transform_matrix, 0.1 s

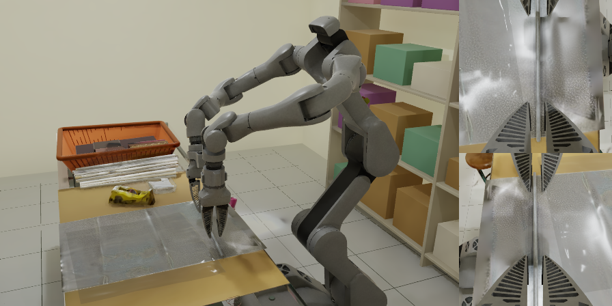R 499 49 46, 3 41 -91, 100 -6 0, 27. L 513 231 45, 0 0 -100, -100 4 0, 27. Base. Camera 900 1572 841, -29 -89 -34, -95 31 0
right matrix: 0.051 0.998 0.026 0.499 0.911 -0.057 0.409 0.049 0.409 0.003 -0.912 0.046; gripper: 0.027
left matrix: -0.044 -0.999 0.003 0.513 -0.999 0.044 -0.001 0.231 0.001 -0.003 -1.000 0.045; gripper: 0.027
base: 0.000 0.000 0.000

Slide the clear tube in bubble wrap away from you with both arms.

right matrix: 0.050 0.998 0.026 0.499 0.911 -0.056 0.409 0.050 0.410 0.004 -0.912 0.045; gripper: 0.028
left matrix: -0.042 -0.999 -0.006 0.508 -0.999 0.042 -0.004 0.230 0.004 0.006 -1.000 0.040; gripper: 0.028
